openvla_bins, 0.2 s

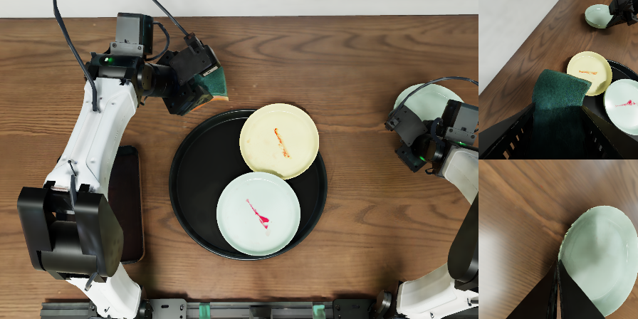R 388 -44 924, -2 -19 98, 72 -69 -12, 3. L -75 -146 794, 60 -7 80, 45 85 -27, 53. Camera 894, -1 -34 -94

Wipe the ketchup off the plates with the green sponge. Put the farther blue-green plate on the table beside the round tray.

128 130 133 129 127 127 0 128 128 128 128 128 128 37
